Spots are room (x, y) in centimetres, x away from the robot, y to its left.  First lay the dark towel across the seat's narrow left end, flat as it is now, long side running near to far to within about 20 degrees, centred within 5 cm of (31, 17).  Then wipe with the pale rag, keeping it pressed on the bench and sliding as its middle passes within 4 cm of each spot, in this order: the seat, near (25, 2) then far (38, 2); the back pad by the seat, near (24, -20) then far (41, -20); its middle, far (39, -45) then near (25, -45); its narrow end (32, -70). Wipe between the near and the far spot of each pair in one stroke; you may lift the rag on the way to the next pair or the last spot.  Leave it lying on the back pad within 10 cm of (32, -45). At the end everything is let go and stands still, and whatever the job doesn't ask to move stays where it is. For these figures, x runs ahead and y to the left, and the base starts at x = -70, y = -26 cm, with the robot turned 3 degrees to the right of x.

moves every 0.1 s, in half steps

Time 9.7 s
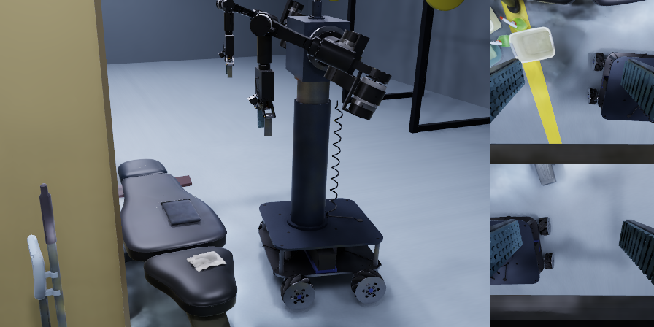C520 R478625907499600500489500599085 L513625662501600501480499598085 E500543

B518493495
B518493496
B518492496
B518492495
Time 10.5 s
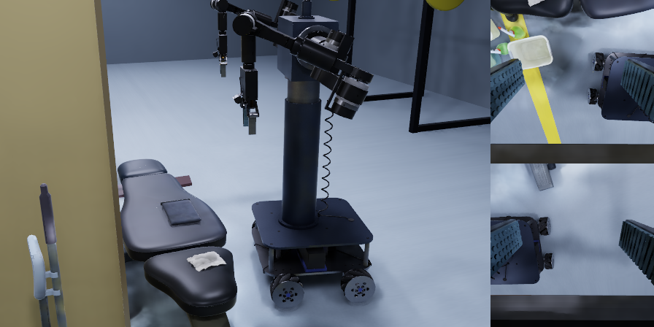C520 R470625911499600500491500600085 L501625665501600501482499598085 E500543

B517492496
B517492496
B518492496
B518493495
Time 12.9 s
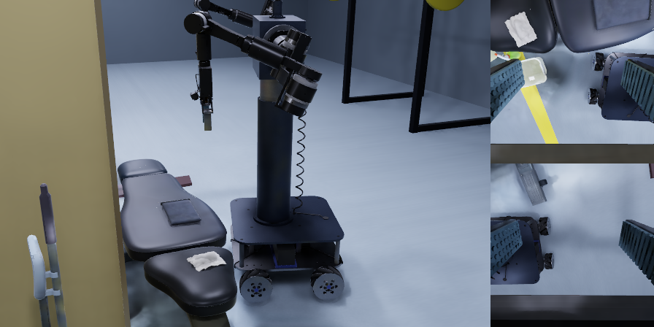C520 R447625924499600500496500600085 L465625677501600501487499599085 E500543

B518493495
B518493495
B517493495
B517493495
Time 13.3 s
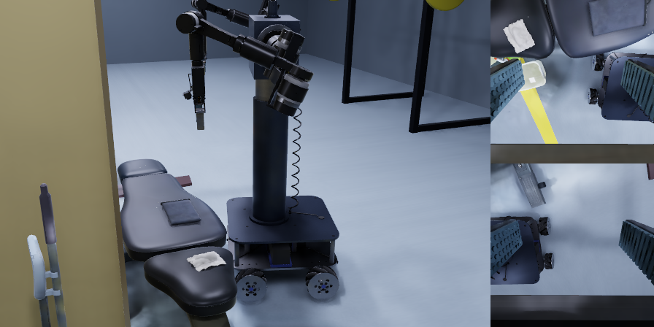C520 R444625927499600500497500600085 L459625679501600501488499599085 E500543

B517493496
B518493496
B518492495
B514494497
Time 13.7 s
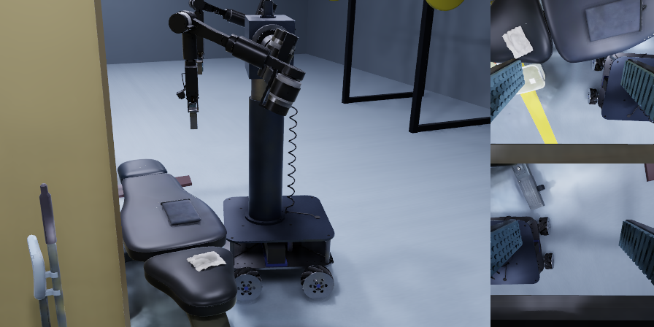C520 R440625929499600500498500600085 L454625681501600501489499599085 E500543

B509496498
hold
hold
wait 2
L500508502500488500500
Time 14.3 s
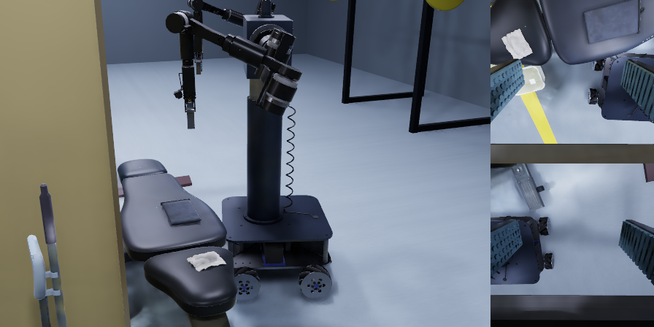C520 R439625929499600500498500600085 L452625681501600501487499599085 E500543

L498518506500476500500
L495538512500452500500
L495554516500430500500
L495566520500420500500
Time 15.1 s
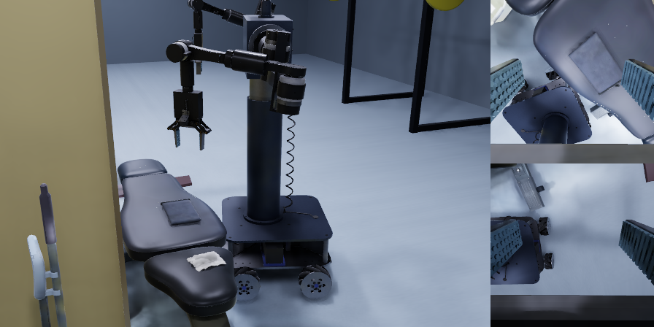C520 R439625929499600500498500600085 L449651689500600501403499525085 E500543

L495574522500412498500
L493574522498412500500
L495572522498410500500
L495572524500412500500
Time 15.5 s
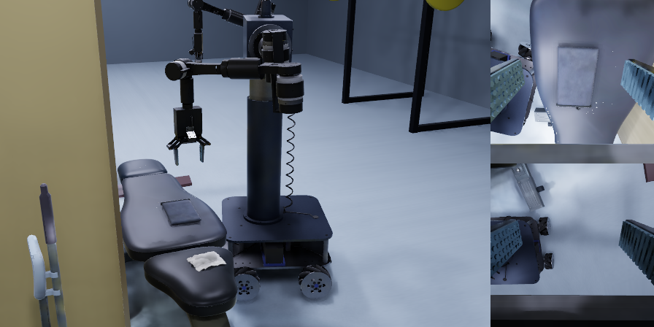C520 R439625929499600500498500600085 L448666694499600500411500454085 E500543

L495574524500412498500
L495574524500412498500
L495574524500412500500
L495574522500410500500
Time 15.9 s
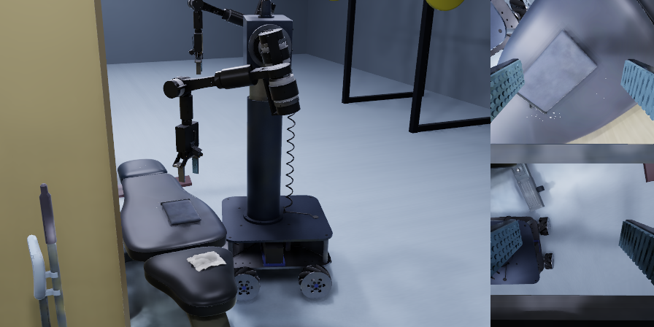C520 R439625929499600500498500600085 L446682698500600500465500406085 E500543

L495574522500412500500
L495568522500420500500
L495562522502426498500
L497542516502450500500
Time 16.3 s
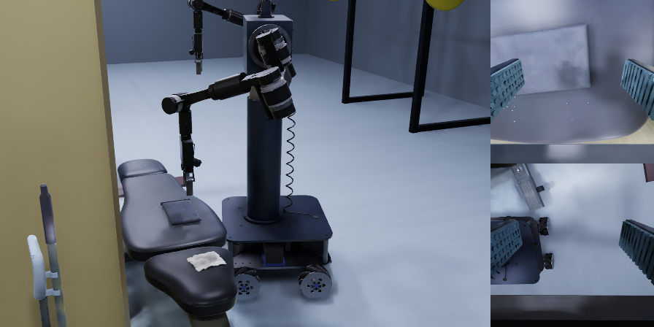C520 R439625929499600500498500600085 L445696702500600501525501403085 E500543

L500526510500474500500
L500512504500488500500
hold
hold
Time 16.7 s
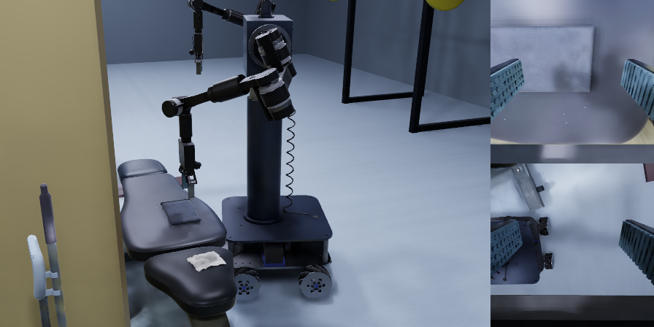C520 R439625929499600500498500600085 L445698704500600501533501406085 E500543

hold
L492508494500500500460
L489516487500500500460
L477532473500500500468
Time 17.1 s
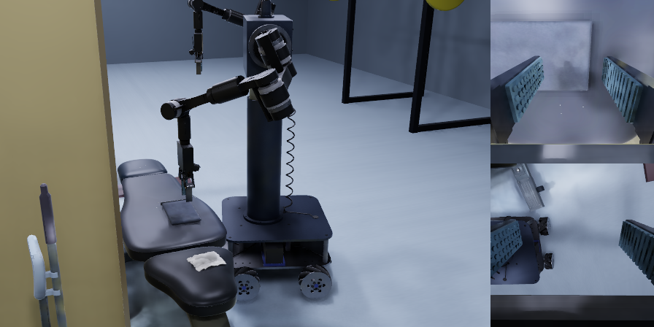C520 R439625929499600500498500600085 L443701701500600501533501405047 E500543

L466548462500500500487
L462558458
L462562458
L475558473
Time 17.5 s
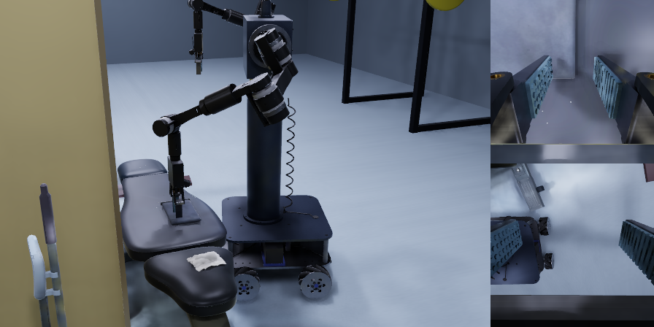C520 R439625929499600500498500600085 L435714692499600500533500406040 E500543

L487556487
L494542496
L500530500
L502516502
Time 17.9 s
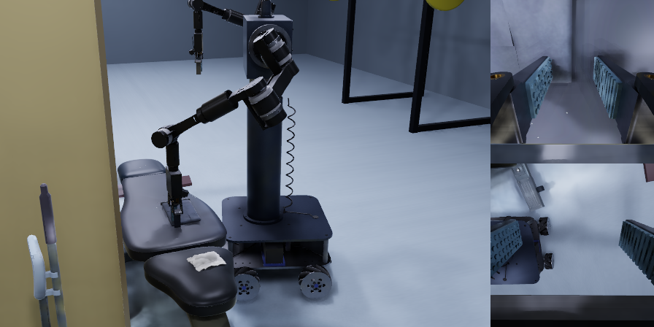C520 R439625929499600500498500600085 L433722691500600500533501406040 E500543

L502504502
hold
hold
L500500500500500500460
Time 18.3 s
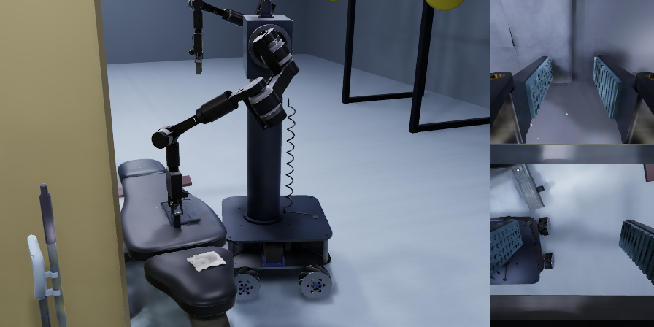C520 R439625929499600500498500600085 L433722691499600501533501406034 E500543

L500500500500500500460
L500500498500500498472
L500498494498500498490
L500496498498500500492
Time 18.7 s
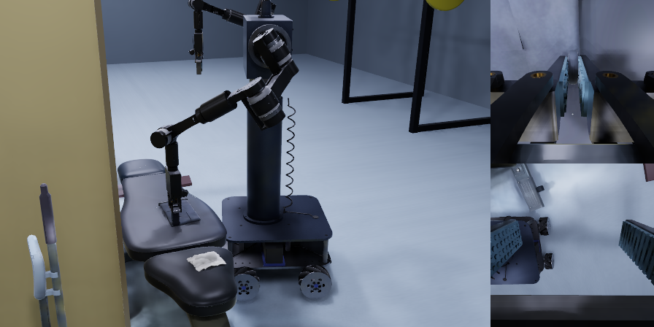C520 R439625930499600500498500600085 L433722692500600501532501405009 E500543

L500498498500500500492
L500500500500500500492
hold
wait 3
L496486498500500502492
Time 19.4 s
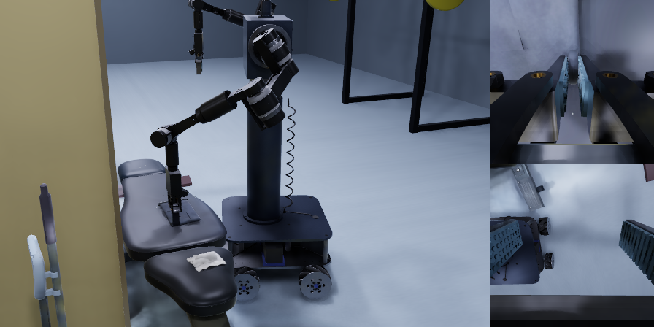C520 R439625930499600500498500600085 L433721692500600501532501405009 E500543

L492474498500500504492
L484446493498500508492
L476422491496498510492
L469410487495498512492
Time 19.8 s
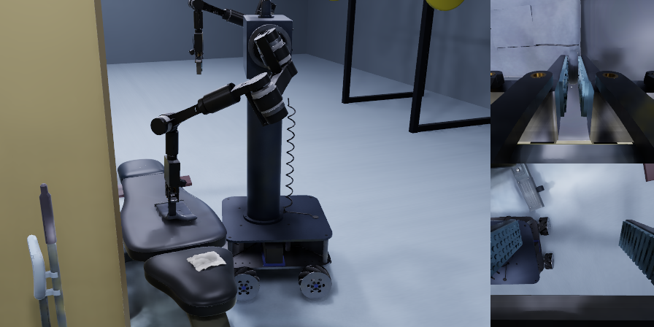C520 R439625930499600500498500600085 L429708691494600499533501405009 E500543

L467406486495500514492
L463402482493496516492
L461398478493492518492
L459396474493492520492
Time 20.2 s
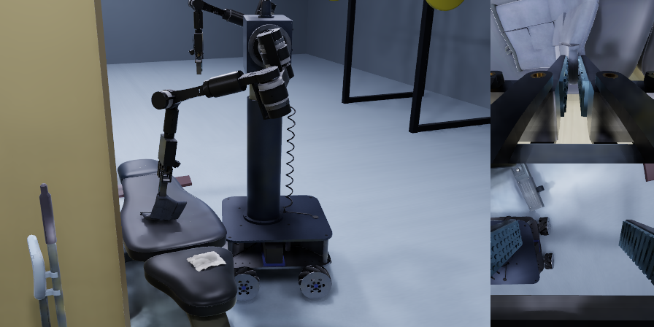C520 R439625930499600500498500600085 L421687687482598494536500407009 E500543

L457396474491492522492
L457398470491490522492
L460398466491488522492
L468402446489480520492
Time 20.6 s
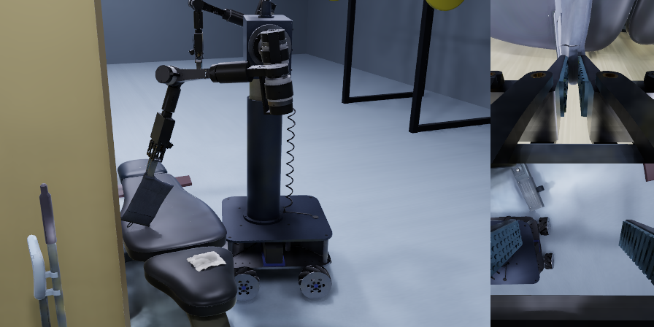C520 R439625930499600500498500600085 L413665680468593484545500411009 E500543

L477408429489472518492
L496432406491464512492
L513452392494458508492
L527476383498452504492
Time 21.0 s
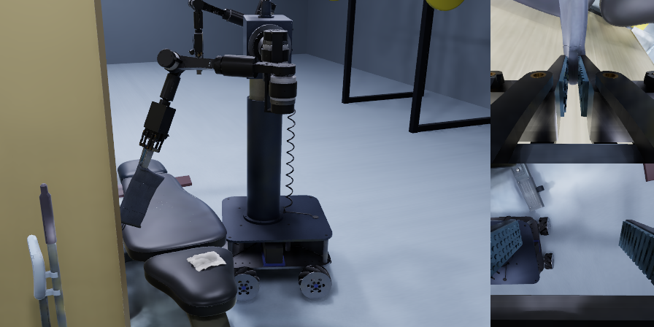C520 R439625930499600500498500600085 L413652659468590469569500427009 E500543

L538492380500452502492
L542498380498452500492
L542498380498452500492
L540500382500452500492
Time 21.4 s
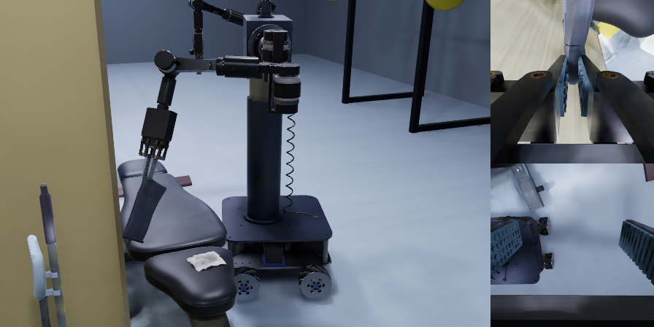C520 R439625930499600500498500600085 L422652632481589459591500458009 E500543

L540504382500452500492
L537514392500452500492
L535526400500452500492
L528542413500456498492
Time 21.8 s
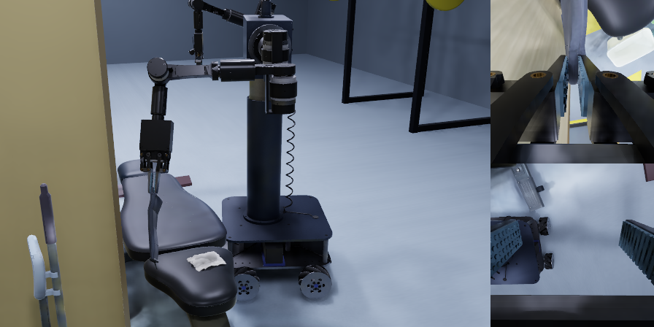C520 R439625930499600500498500600085 L430656608497589455600500495009 E500543

L523554427500460498492
L523564441502464500492
L524570449502466500492
L538570464508476500492
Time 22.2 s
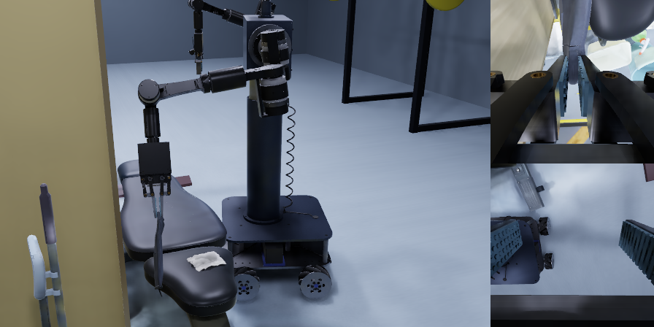C520 R439625930499600500498500600085 L435670596509590457598500521009 E500543

L549568476514484503492
L561562487518492505492
L570556493522498505492
L574554493522498505492
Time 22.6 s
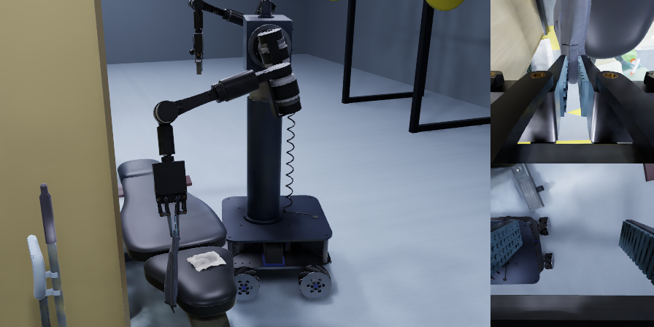C520 R439625930499600500498500600085 L448683594508596471597500526009 E500543

L572556495522498507492
L572556495522498507492
L574554493522498505492
L572554495522498505492
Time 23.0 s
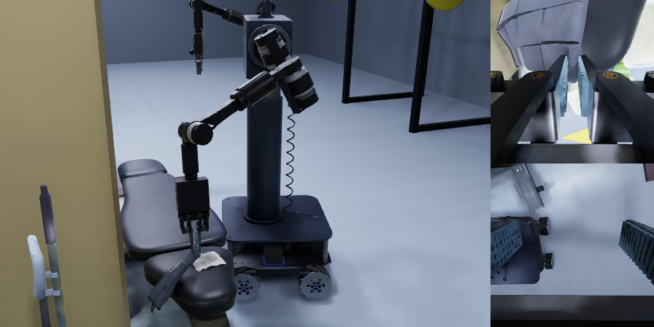C520 R439625930499600500498500600085 L463695593503599488597500525009 E500543

L570554497520496507492
L566552497516496505492
L562548497512498503492
L554544498506500500492
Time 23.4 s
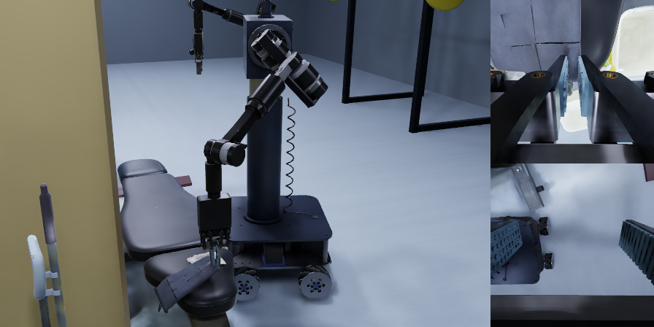C520 R439625930499600500498500600085 L477706592500600498596500527009 E500543

L550540500504498500492
L546538502
L544536500
L542536500
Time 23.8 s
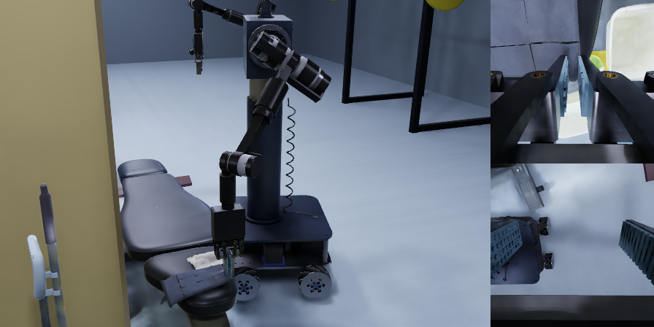C520 R439625930499600500498500600085 L487714592500600500596500527009 E500543

L542536500
L534530502
L526522501
L514512501
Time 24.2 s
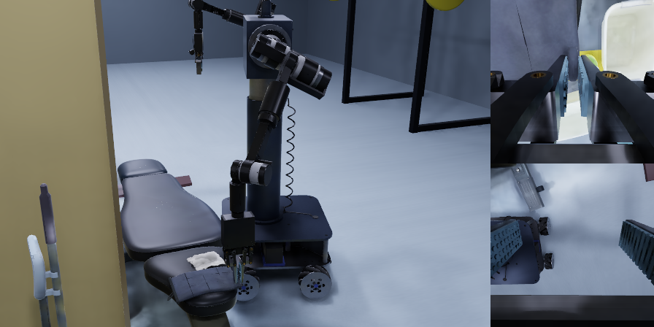C520 R439625930499600500498500600085 L493719592500600500596500527009 E500543

L504502500
hold
hold
hold
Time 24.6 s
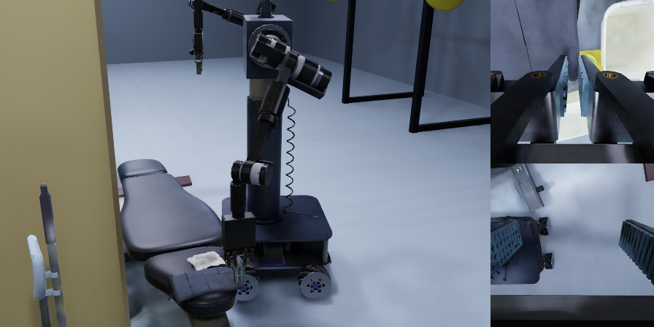C520 R439625930499600500498500600085 L493720592500600500596500527009 E500543

L500498500500500500540
L500498500500500500540
L500496500500500500540
L500492500500500500530
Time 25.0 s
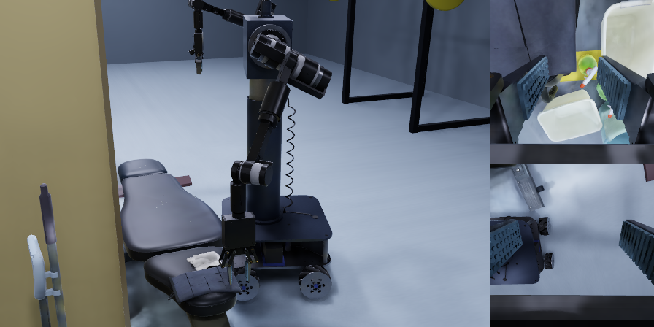C520 R439625930499600500498500600085 L493719592500600500596500527051 E500543

L500472500500504500516
L500454500500506500509
L496434502498514500500
L494420508496522500500
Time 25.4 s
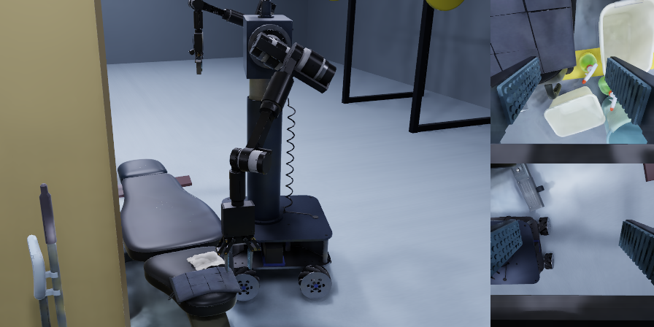C520 R439625930499600500498500600085 L493708593500600500598500519061 E500543

L479440527490540500500
L464466548484556499500
L451486570480570503500
L444496579478580505500
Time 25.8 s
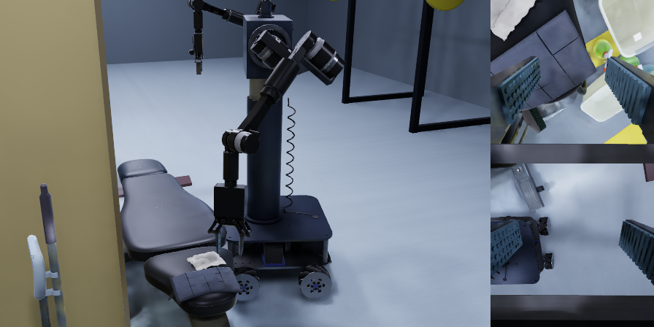C520 R439625930499600500498500600085 L485703606497599488596500473061 E500543

L442500583478582509500
L440502585479582513500
L452502576483572513500
L459500564487562513500
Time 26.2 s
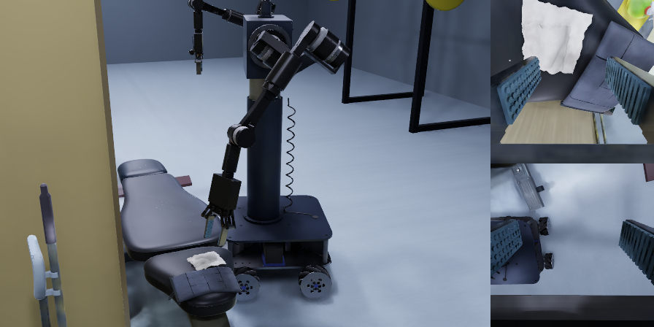C520 R439625930499600500498500600085 L472703623477595481564500423061 E500543

L474500543494538510500
L487500525496520506500
L493500512498510502500
hold
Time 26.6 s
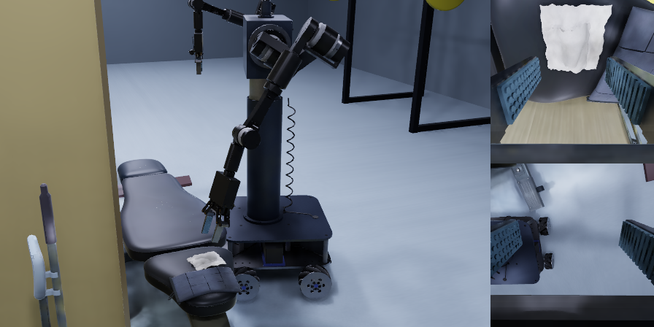C520 R439625930499600500498500600085 L469703628471594483551500414061 E500543

hold
hold
hold
L500510500
L498518498
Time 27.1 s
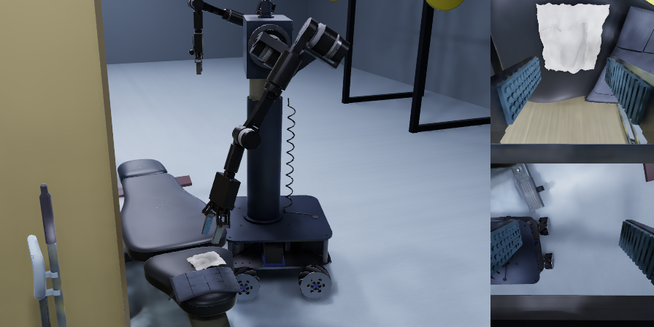C520 R439625930499600500498500600085 L469704627471594482552500414061 E500543

L496538496
L494556494
L490556496
L488552495
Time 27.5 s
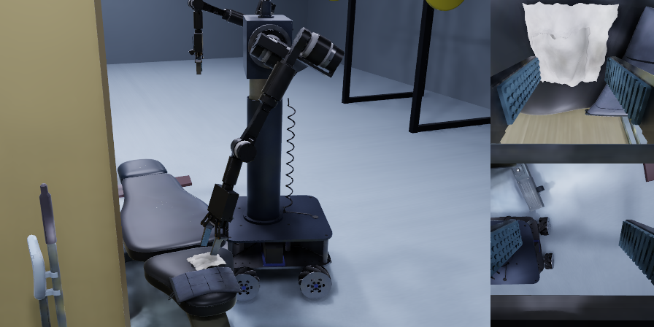C520 R439625930499600500498500600085 L468715626471594482552500414061 E500543

L490538498
L492526500
L496512498
hold
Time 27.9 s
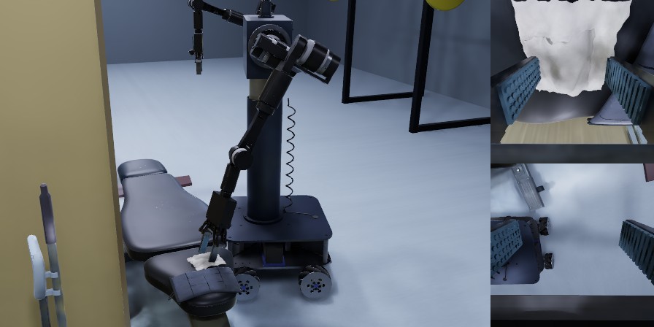C520 R439625930499600500498500600085 L466719625471594482551500414061 E500543

hold
hold
L498500500500500500460
L500500500500500500460
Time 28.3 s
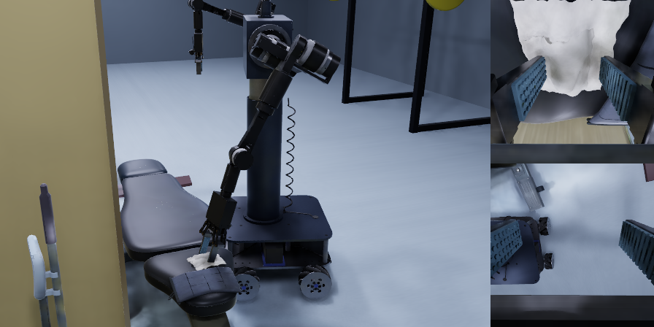C520 R439625930499600500498500600085 L466719625471594482552500414041 E500543

L500500500500500500460
L500500500500500500469
L500500502500500500481
L500500500500500500481
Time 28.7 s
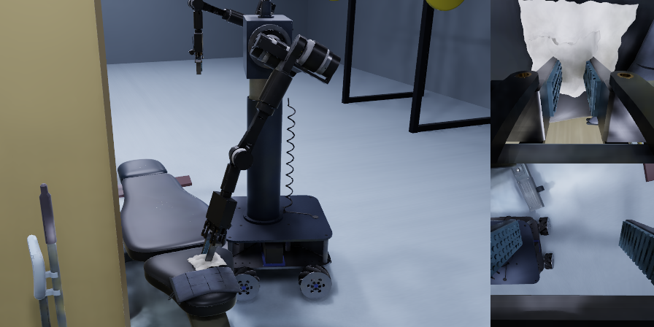C520 R439625930499600500498500600085 L466719625471594482552500414020 E500543

L500500500500500500481
hold
hold
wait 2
L500486506500500500507
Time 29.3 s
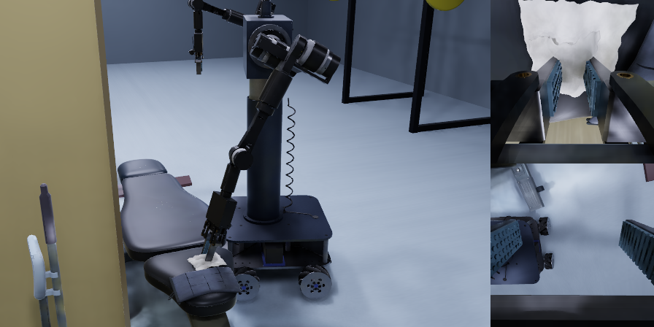C520 R439625930499600500498500600085 L467719626471594482552500414020 E500543

L501476512
L503478514500516500500
L504486508500522500500
L504488506502516500500
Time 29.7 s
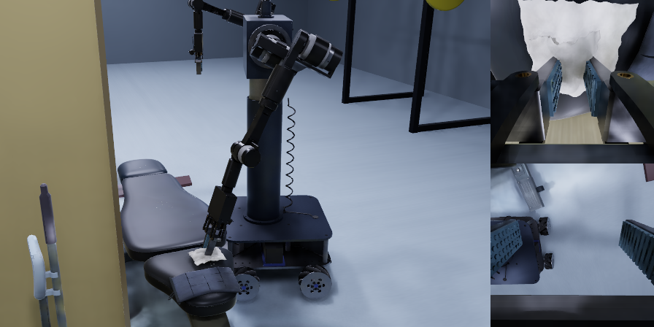C520 R439625930499600500498500600085 L467715628469594486540499408020 E500543

L502488508500518500500
L502494506502520500500
L504500504502526498500
L502500500504516502500
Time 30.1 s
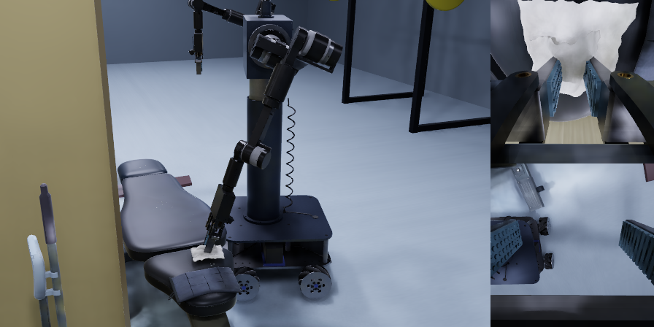C520 R439625930499600500498500600085 L467714630468594492521499402020 E500543

L504500502504524502500
L504500504502526502500
L500500506502538502500
L502502510502560500500
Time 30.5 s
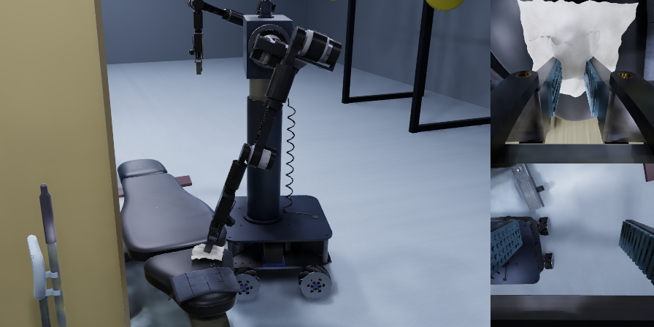C520 R439625930499600500498500600085 L468714630466594503491499400020 E500543

L502502508500566500500
L502502510500568500500
L501500512502570500500
L502500510502570500500
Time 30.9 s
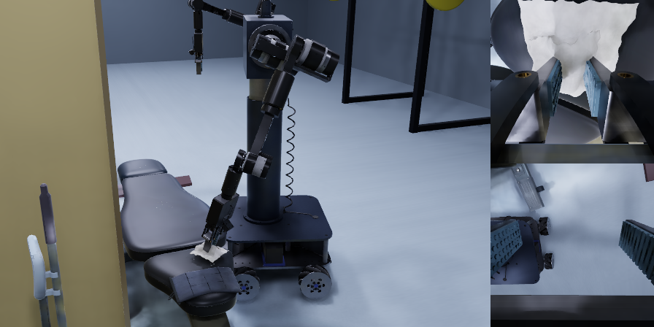C520 R439625930499600500498500600085 L468714632473594520441500420020 E500543

L502502510500568500500
L501502512500568500500
L503514514500556500500
L503526518500542500500
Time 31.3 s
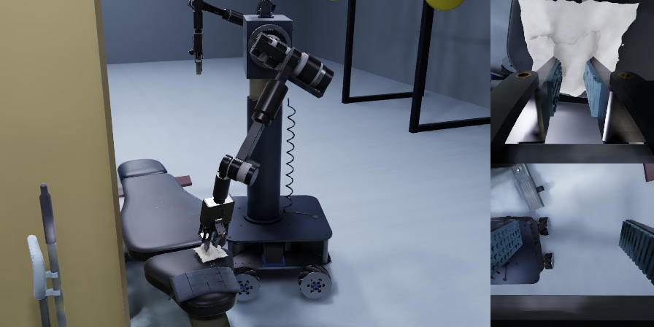C520 R439625930499600500498500600085 L469717635484594530411500455020 E500543

L499528518502522498500
L495528514
L480516501
L464504490
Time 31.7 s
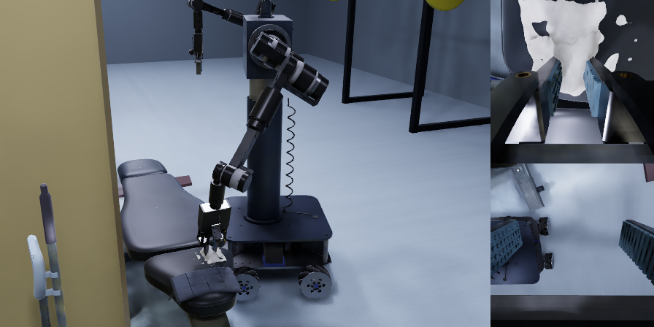C520 R439625929499600500498500600085 L468721636488594532408502460020 E500543

L459500488
L457500486
L457502486
L455502484
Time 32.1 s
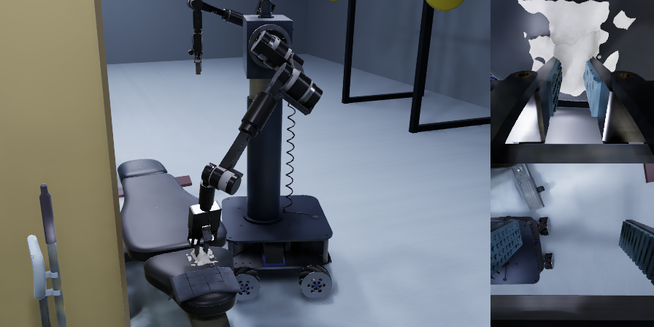C520 R438625929499600500497500600085 L460720633488594533408502460020 E500543

L455502484
L455502483
L455502485
L455502485
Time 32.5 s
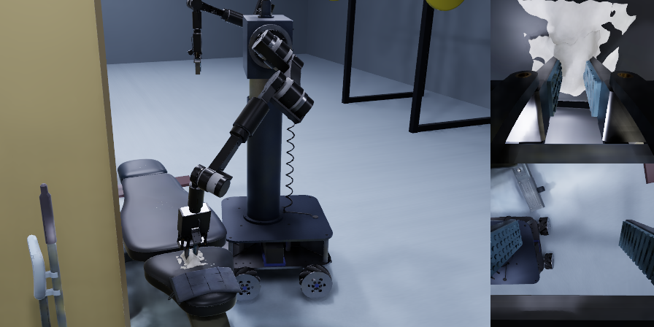C520 R438625928499600500497500600085 L452720630487594533409502459020 E500543

L455502483
L455502483 B501499494
L457502485 B501499494
L457500485 B501499493
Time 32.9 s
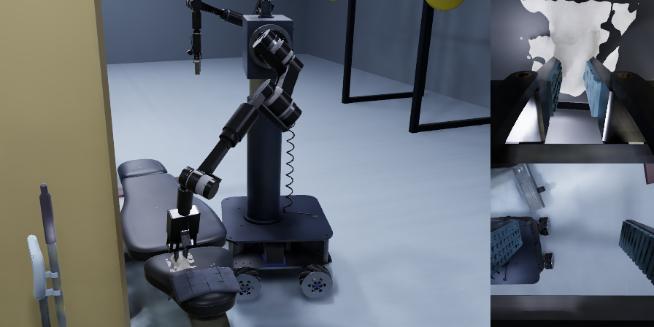C520 R437625928499600500497500600085 L444721626487594532409502459020 E500543

L462496492 B501499492
L468492498 B501499494
L487478517
L506466538
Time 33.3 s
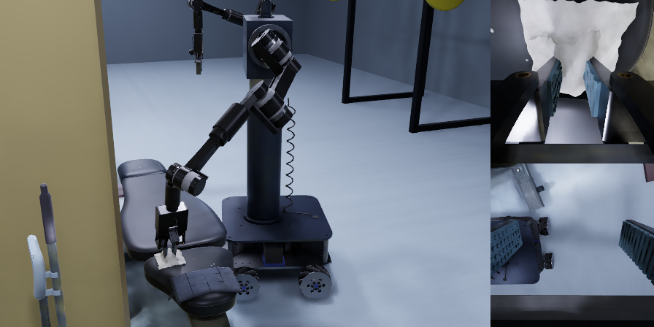C520 R439625930499600500498500600085 L436718630487594532408501461020 E500543

L523478563498502502500
L530494589498504502500
L535498608
L537500614500504500500
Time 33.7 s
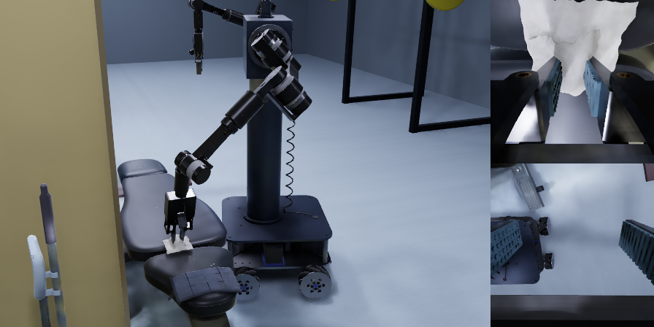C520 R439625930499600500498500600085 L441716651487594532407500462020 E500543

L537500616500506500500
L535500616500506500500
L535500616500506500500
L535500614
